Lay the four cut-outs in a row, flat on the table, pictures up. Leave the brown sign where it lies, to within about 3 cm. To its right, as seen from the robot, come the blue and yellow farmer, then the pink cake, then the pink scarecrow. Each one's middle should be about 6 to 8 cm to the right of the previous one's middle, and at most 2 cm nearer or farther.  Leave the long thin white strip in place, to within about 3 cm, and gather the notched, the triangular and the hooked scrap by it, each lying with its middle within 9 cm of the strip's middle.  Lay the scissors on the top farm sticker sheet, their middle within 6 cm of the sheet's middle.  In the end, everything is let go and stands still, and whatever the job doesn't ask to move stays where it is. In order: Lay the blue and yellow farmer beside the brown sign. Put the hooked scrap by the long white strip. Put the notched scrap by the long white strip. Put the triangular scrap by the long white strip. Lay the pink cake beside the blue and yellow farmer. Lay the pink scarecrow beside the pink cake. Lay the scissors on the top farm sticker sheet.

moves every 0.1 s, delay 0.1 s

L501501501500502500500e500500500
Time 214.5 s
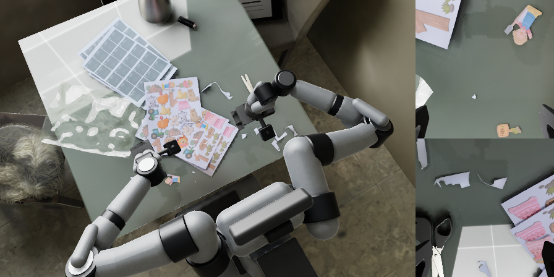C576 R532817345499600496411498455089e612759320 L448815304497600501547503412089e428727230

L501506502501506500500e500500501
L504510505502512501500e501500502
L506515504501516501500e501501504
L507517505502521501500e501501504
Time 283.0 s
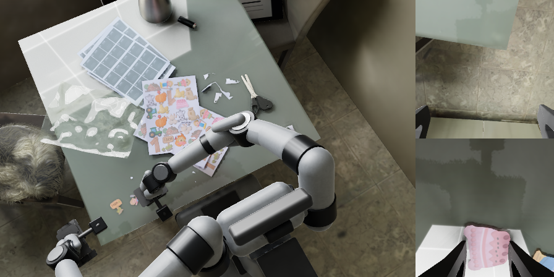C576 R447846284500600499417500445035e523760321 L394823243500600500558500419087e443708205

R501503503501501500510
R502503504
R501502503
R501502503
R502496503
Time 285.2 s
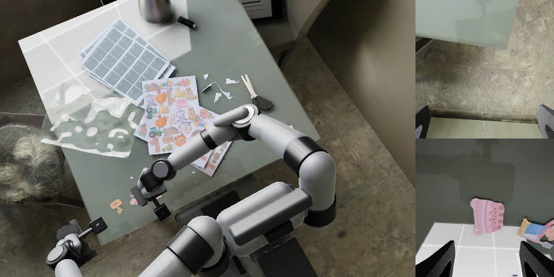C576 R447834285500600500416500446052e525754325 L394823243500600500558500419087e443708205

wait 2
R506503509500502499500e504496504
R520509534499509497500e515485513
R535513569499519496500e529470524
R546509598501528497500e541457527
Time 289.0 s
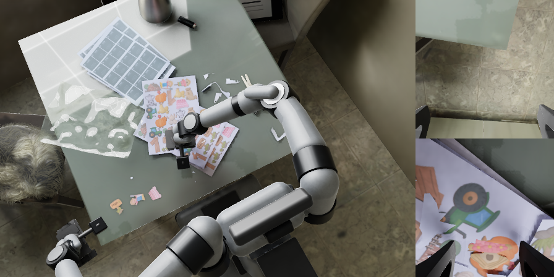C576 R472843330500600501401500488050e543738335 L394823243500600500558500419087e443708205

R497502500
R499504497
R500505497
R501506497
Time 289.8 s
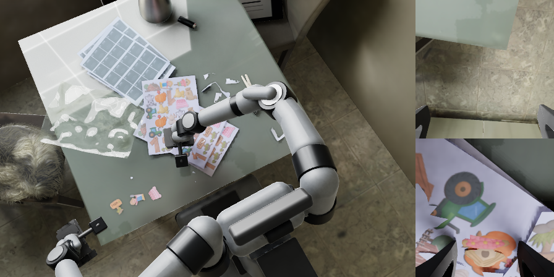C576 R471844332500600501401500488049e542739335 L394823243500600500558500419087e443708205

R502504496
R502504496
R502504496
R502504497
R501503497
R501503497
R502503497
R502503497
R502503497
R502503497
R502503497
R502503497
R502503497
R502502497
R502502497
R502501497
R502501497499500499478
R502501498499500499478
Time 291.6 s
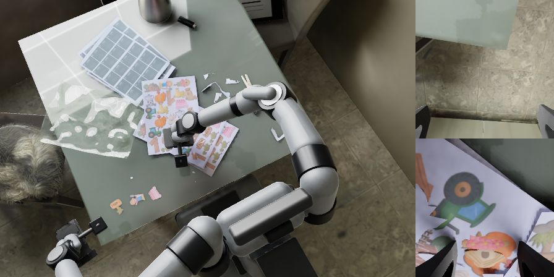C576 R470845332499600501401499488043e542739335 L394823243500600500558500419087e443708205

R503501498499500499488
R503501498499500499490
R502501498500500499490
R502501498500500499490
R502496500
R502491500
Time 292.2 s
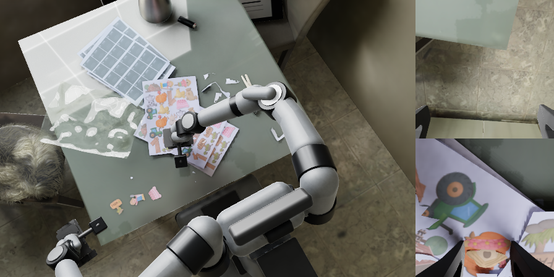C576 R470845331499600500401499488037e542739335 L394823243500600500558500419087e443708205

R501488501
R500487506
R499491508
R498494506
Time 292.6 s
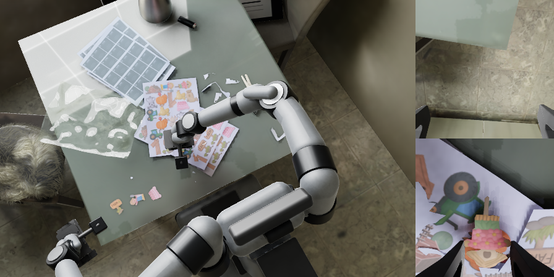C576 R471842330501600499401500487037e543738335 L394823243500600500558500419087e443708205

R498495505
R498495505
R498495504
R498495505
R498497504
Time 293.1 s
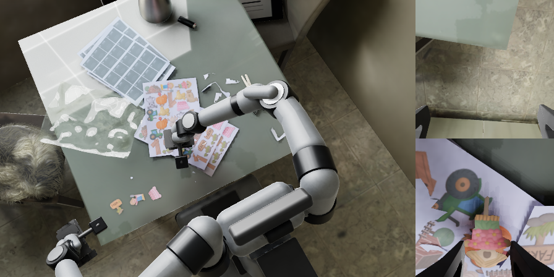C576 R471842330501600500401501487037e543737335 L394823243500600500558500419087e443708205

R499498503
R499498502
R499499502
hold
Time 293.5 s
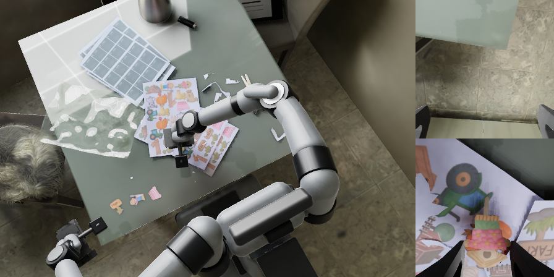C576 R471841331501600500401501488037e543737335 L394823243500600500558500419087e443708205

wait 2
R500492500e503495501
R500477500e506484501
R500472501e507480501
R499484503e504488500
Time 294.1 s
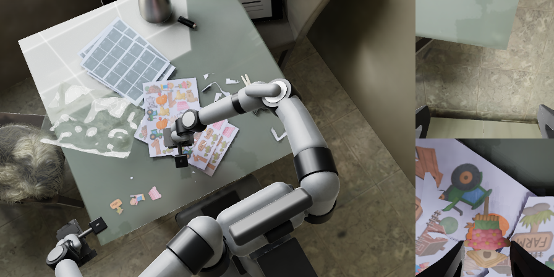C576 R471836330500600500401501487037e544734335 L394823243500600500558500419087e443708205

R502498501
R502502499
R502502499
R502502499
R502502499
R502501499
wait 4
R493503475499492499490e492506498
R480506423499474499490e474518492
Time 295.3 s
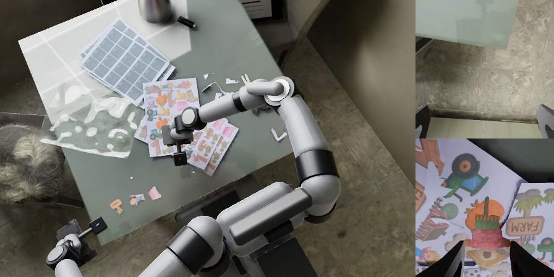C576 R471833330501600501401501486037e542733334 L394823243500600500558500419087e443708205

R469501379499459501490e458526484
R473495385497463502490e461523483
R488495446499483502490e481511490
R497500495501497500490
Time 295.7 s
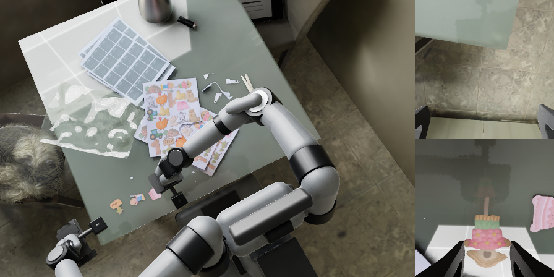C576 R460833291499600498416499445037e532739331 L394823243500600500558500419087e443708205

R500502508
R499501504
R499500502
R499500502
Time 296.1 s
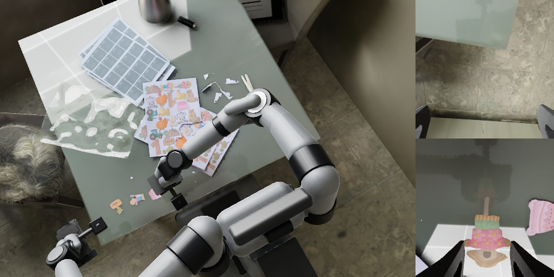C576 R461833292500600499416500446037e531740330 L394823243500600500558500419087e443708205

hold
hold
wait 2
R500511500e498507499
R501532500e495520495
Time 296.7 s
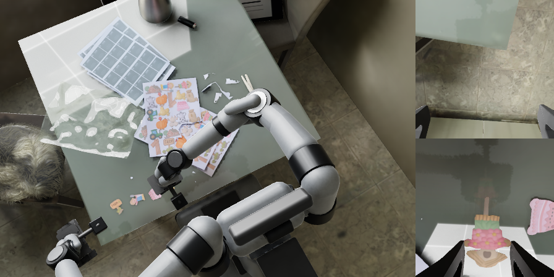C576 R460834294500600500416500446037e531741330 L394823243500600500558500419087e443708205

R503539497e494524494
R502522492e496515496
R497503492
R496498494
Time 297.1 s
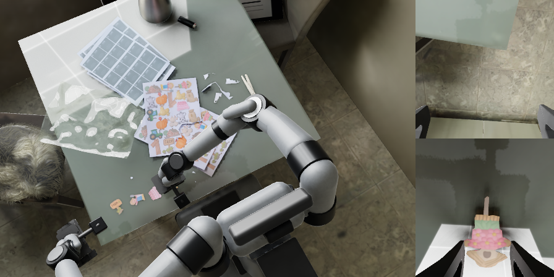C576 R462845295502600501416502446037e530747329 L394823243500600500558500419087e443708205

R497499497
R498499497
R498498497
R498499498
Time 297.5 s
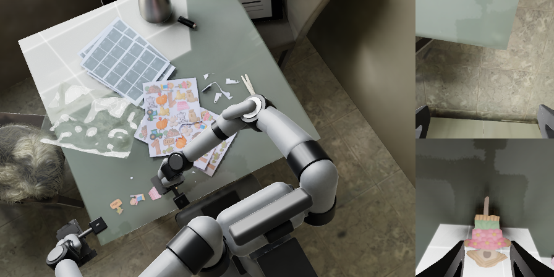C576 R462845294501600501416502446037e530747329 L394823243500600500558500419087e443708205

R499499498
hold
hold
hold
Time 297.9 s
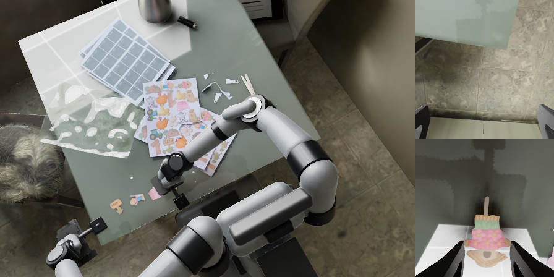C576 R462845294501600500416501446037e530747329 L394823243500600500558500419087e443708205

hold
R499502500
R500505500
R500505499
R501506500
R501504500500500500514
R502503500500500500513
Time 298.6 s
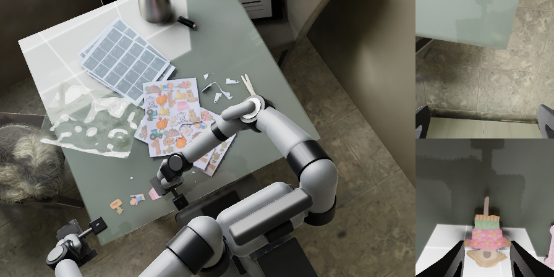C576 R461846293500600500416500446038e530747328 L394823243500600500558500419087e443708205

R502503500500500499510
R503503500
R503503500
R503502500
R503502500
R502496500
R501489500
R501484501
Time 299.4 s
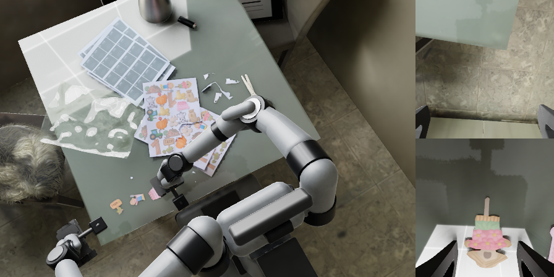C576 R461845292500600499416500445048e530747329 L394823243500600500558500419087e443708205

R499486504
R499487505501501500489
R500485504501501500489
R499482504501501500493
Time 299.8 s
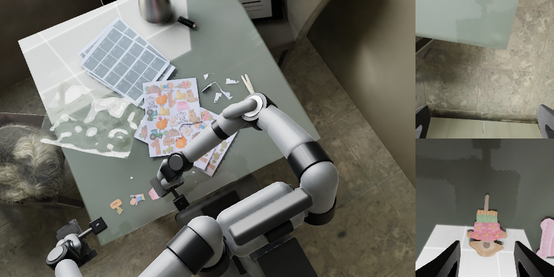C576 R462841292500600499417500445040e530744329 L394823243500600500558500419087e443708205

R498482505
R499483505
R499483504
R499483505
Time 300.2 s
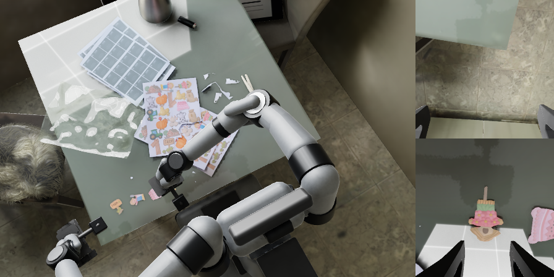C576 R461835292500600499417500445036e531741330 L394823243500600500558500419087e443708205

R499488505
R499494504
R499497503
R499497503
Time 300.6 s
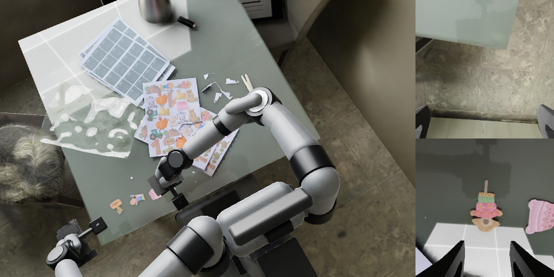C576 R461831292500600500417500445036e532738331 L394823243500600500558500419087e443708205

R499497503
R499497503
R499498502
hold
hold
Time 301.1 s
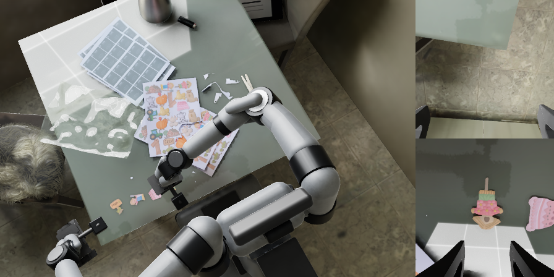C576 R461831293500600500416500446036e533738331 L394823243500600500558500419087e443708205

hold
R500501508500501501500e504499502
R501505530501501503500e512498506
R505510560502502505500e523496511
R515514589503503506500e534494514
R533514611504504505500e544491515
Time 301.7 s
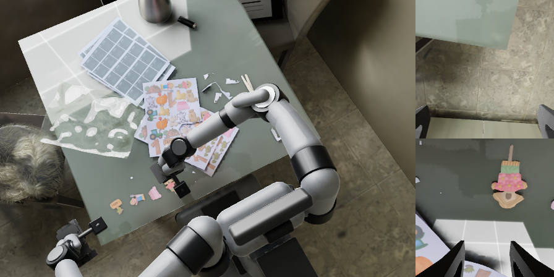C576 R463833307496600501416497447036e539737333 L394823243500600500558500419087e443708205

R555511620503504503500e551488513
R578506619502505501500e555486510
R599500609501507498500e556484505
R612493592499508496500e554483500
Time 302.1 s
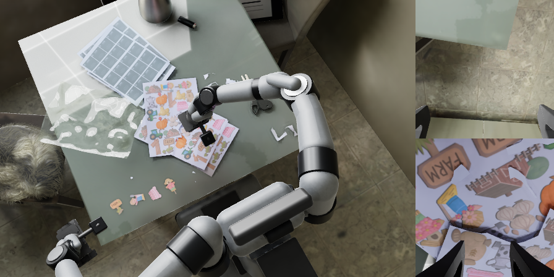C576 R488836353492600505413496451036e558732337 L394823243500600500558500419087e443708205

R613487572498508495500e548483496
R603484551497508495500e541485493
R582485530496507496500e530489493
R550490514497504498500e518494495
